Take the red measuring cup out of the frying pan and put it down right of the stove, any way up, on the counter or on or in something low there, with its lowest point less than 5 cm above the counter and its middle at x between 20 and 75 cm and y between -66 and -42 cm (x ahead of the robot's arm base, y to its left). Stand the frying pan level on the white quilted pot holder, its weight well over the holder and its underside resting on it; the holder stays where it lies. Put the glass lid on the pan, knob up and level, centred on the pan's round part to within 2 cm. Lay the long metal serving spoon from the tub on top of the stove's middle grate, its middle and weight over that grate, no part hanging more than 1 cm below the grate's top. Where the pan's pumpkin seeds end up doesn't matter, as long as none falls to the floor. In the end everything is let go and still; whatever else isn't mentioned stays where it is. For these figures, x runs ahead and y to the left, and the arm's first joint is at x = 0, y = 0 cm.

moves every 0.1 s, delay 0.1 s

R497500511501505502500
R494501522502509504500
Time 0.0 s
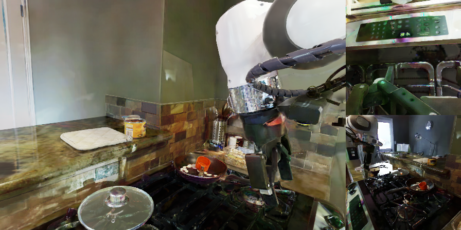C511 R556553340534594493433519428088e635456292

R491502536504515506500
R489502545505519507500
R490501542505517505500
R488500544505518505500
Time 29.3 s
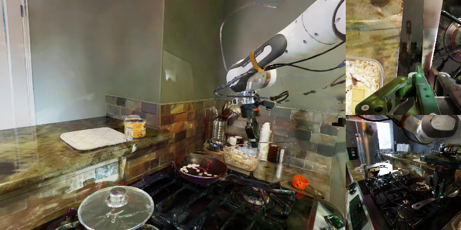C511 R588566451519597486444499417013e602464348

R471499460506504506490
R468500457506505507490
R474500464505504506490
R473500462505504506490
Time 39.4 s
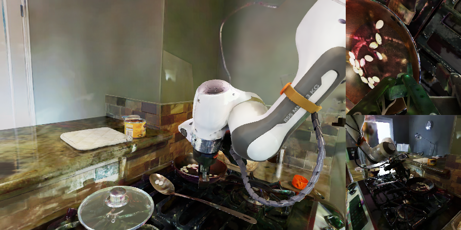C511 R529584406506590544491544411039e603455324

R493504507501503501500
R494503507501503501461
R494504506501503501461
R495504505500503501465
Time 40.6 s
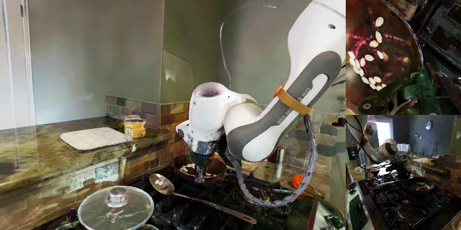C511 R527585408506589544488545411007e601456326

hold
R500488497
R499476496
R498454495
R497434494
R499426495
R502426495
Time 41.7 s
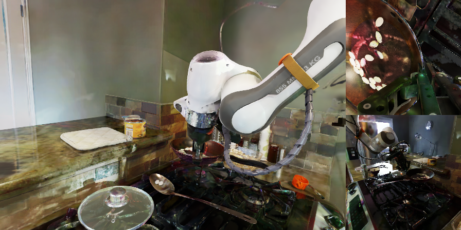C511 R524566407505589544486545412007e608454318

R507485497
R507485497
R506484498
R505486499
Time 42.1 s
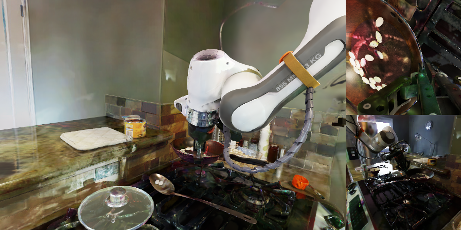C511 R525565406506590544487544411007e609454317

R504491500
R503497500
R502502500
R501504500
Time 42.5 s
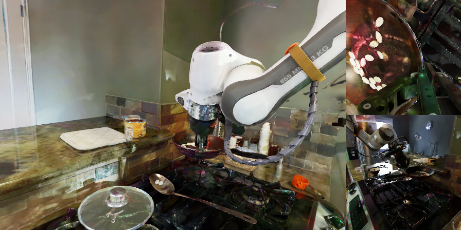C511 R526562406506589545488545412007e610453316

R500504500
R499502501
R498501501
R497501501
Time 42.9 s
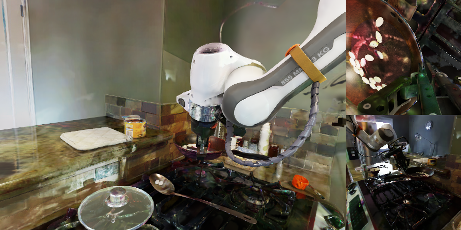C511 R527562406506589544488545411007e610453315

R497501501
R497501501
R497501501
R497501501
R485497494500498500494
R474493487500496500494
R463489481500495500494
R456487479499495500494
R455486478499495499494
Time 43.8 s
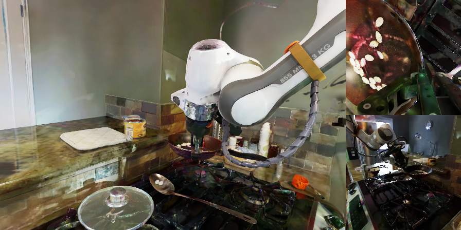C511 R518560401502589545492545411007e609453315

R467490485499497498494
R467490485499497497494
R466490485500497497494
R461488482500496497494
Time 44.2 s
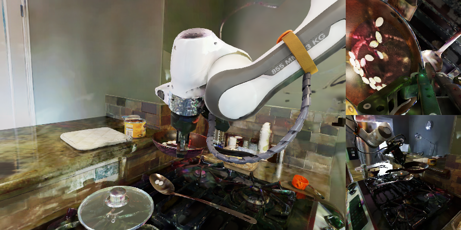C511 R508557395499589545496545411007e607454316

R468491485499497498494
R466490485499497498494
R465490486499496497494
R460488484500496497494
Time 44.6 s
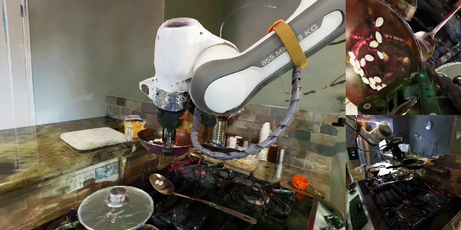C511 R498553389497589545500545410007e603454317

R466491487500496497494
R464491488499496497494
R462491490499496497494
R457490489499495497494
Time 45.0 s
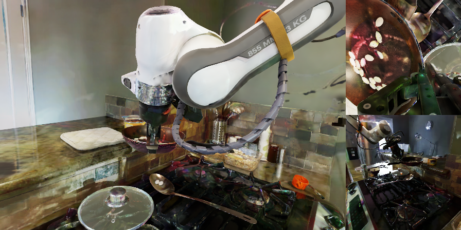C511 R488550384495589544505545411007e599456319

R464492492500496497494
R461493493500495497494
R458492496500495497494
R453491497500494497494
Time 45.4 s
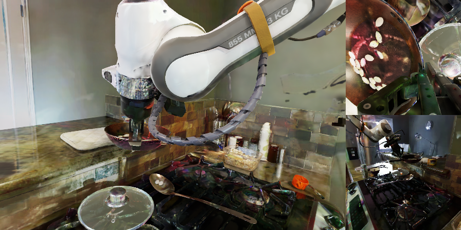C511 R477547381492590543510544411007e593458321

R461493499500495497494
R459495505500495497494
R457496512501494497494
R452496516501493497494
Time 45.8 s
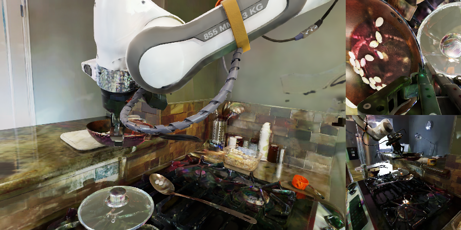C511 R465545381489590542515543411007e586461325

R461497514501495497494
R464500522502495497494
R466502530502495497494
R465503538502494497494
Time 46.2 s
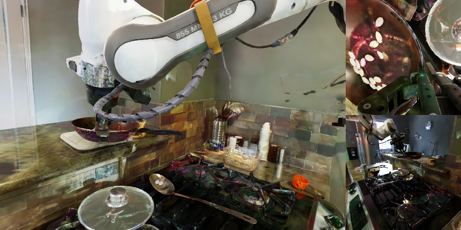C511 R455544385487590541520543412007e579466329

R472503534502496497494
R473505537502496497494
R472506539502496497494
R471506542502495497494
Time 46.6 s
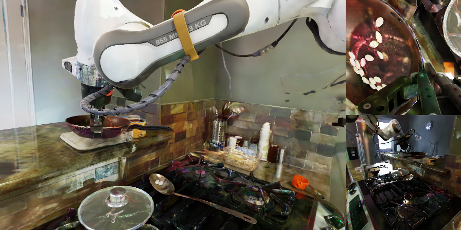C511 R448544395485590540525543413007e573472335

R475505536502496497494
R477510532502497498494
R479513527502497498494
R480515523502497498494
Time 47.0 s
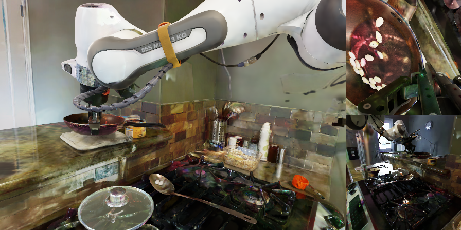C511 R443546405483590540528543414007e567478339

R482514521502497498494
R484513518502498498494
R488509514502498498494
R491509509502499498494
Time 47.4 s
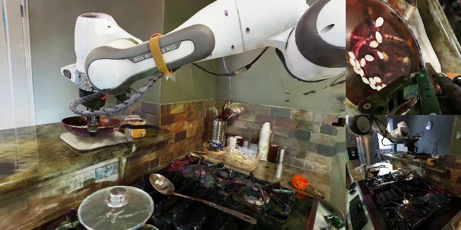C511 R440549409482590539530543415007e564483342

R494510505502499497494
R495511503502500497494
R496512502502500497494
R496513502503500498494
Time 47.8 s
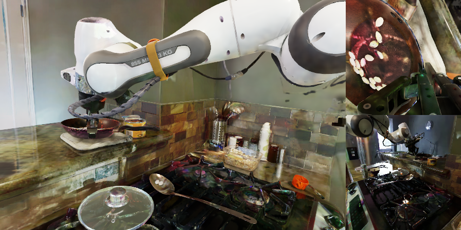C511 R439551410483591539530542415007e563485343

R496511502503500498494
R496509502503500498524
R496508501503500498524
R496508501503500498522
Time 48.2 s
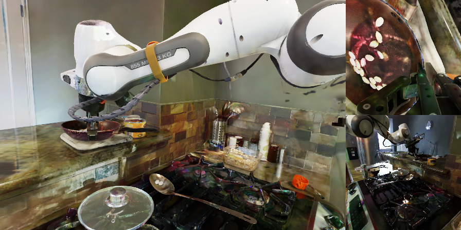C511 R439551411483590539530543415018e562486343

R497510500502500498512
R497513499
R498513499
R498510499
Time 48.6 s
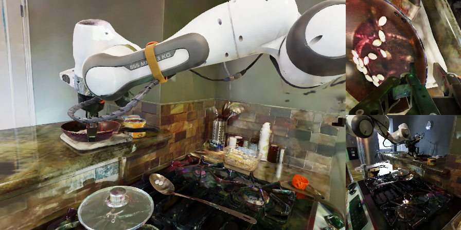C511 R438553411484590540532544416030e562486343

R498506500
hold
hold
R501498500
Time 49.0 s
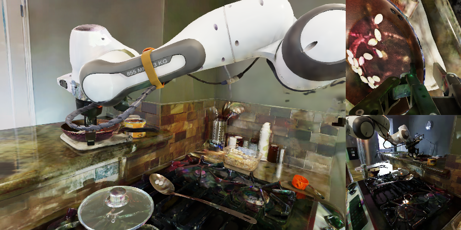C511 R438554411484590541532544416030e561488343

R502498500
R502500499
R502500499
R502500499
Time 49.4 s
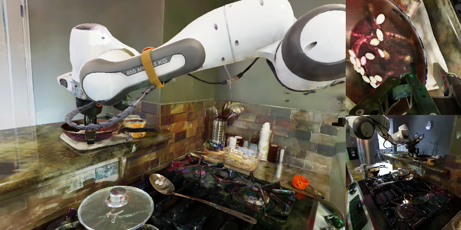C511 R438554411484590541531544416030e561488343

R502500499
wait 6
R503488493
R505477488
R513466477497503502500
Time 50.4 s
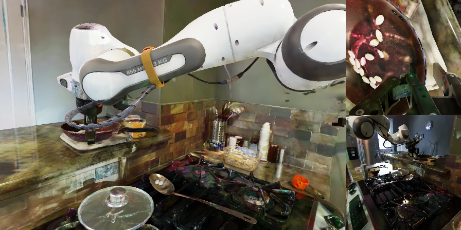C511 R438553410484590541531544416030e562486342

R521459468495507504500
R530474464491512507507
R537491463488515508507
R542507465487517510512
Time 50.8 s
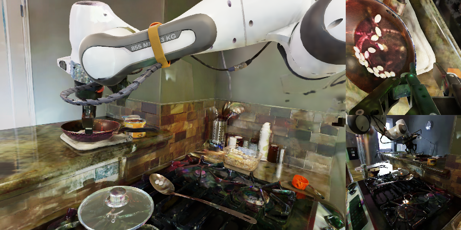C511 R441542402483591537520540410036e567479339

R543516468487518512507
R543520469488518514510
R544519468488518515505
R545518467489518516508
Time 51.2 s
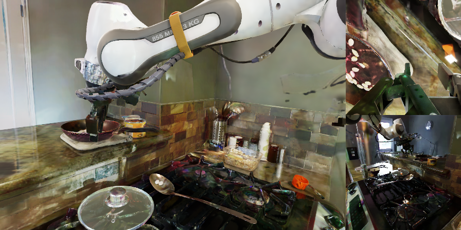C511 R450547393478593528499529404048e576470335

R547516466490518517505
R548515466491518517508
R549514466492518518505
R549514466494518519508
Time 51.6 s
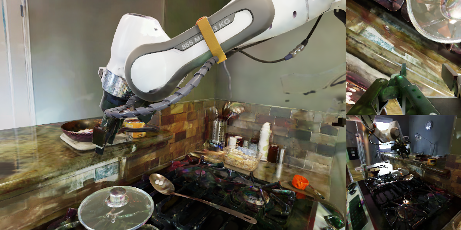C511 R458553384467591524478517404057e586462329

R548513468495517518505
R540509476497513514500
R536506480498511513506
R531503485499510512506
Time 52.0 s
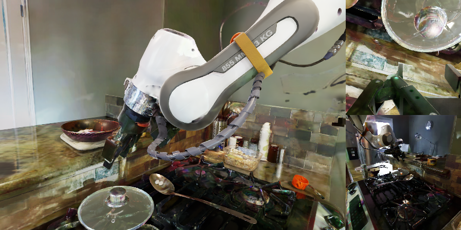C511 R468557375458587525462508408064e595457323

R528502488500509511500
R525502490500508510500
R521500493500506508500
R518499495501505507500
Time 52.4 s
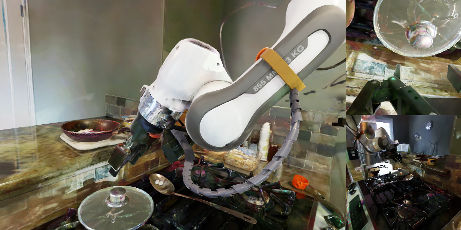C511 R473560371452584527455503411069e599456319

R516498496501504506500
R514498497501504506500
R514498496501504506500
R513498495501504506500
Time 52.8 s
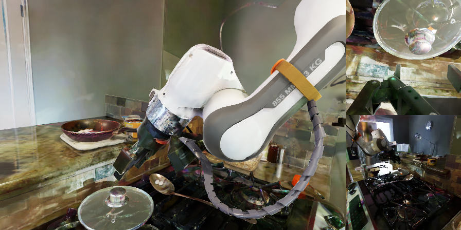C511 R476561370450581530451502413069e601455318

R511497496501502505500
R509496497500501504500
R506495498500500503500
R505494499
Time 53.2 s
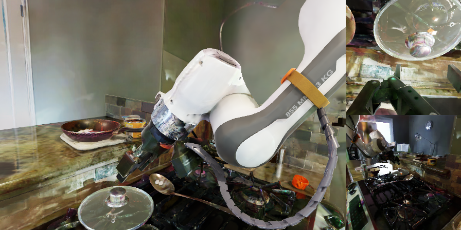C511 R477561369449580531449501414069e602455318

R505494499
R505495499
R505496499
R504497499
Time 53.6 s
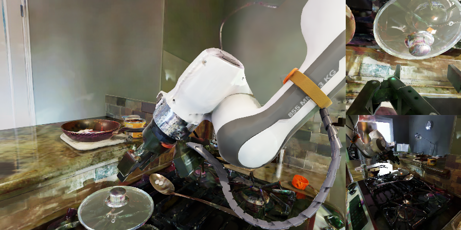C511 R478560369448579531449500414069e602455317

R502498499
hold
hold
hold
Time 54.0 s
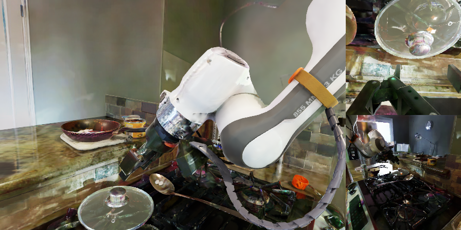C511 R479559368447579531449500414069e603454316

R499501501
R499501501
R499501501
R498501501
R498501501
R498501501
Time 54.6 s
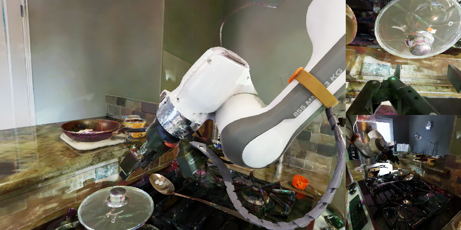C511 R479559369447579531449500414069e603454316

R491512504
R483523507
R475534510
R467541514
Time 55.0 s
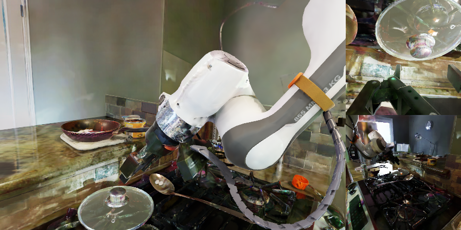C511 R478563369448579532450503413069e600456320

R464541515497502502500
R465537516497502502500
R466533514498502502500
R473522509
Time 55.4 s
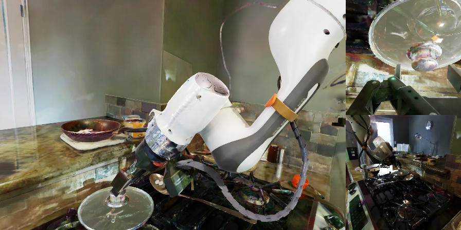C511 R472574373448580531450501413069e592460330

R480513506
R486506504
R491502504
R494501504501502501460
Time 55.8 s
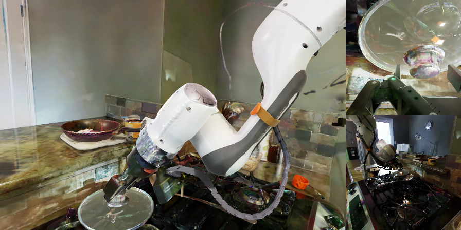C511 R468577373447579530450500413069e587463334

R495502503501502501460
R497502502500502500460
R499503502500501500460
R500502502500501499460
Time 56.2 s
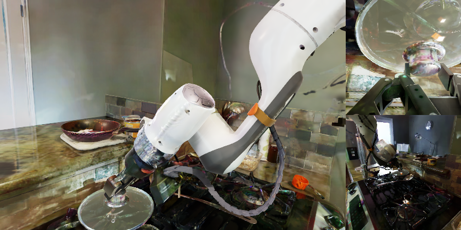C511 R466577374447579531449500414043e586463334

R501502501500501499460
R501502500500501499460
R502502500500501499460
R502502500
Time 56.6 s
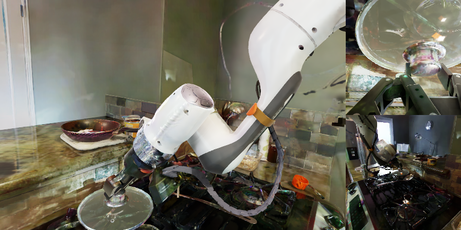C511 R466577374447579531449500414043e586463334

R502502500
R502502500
R502502500
R502487499
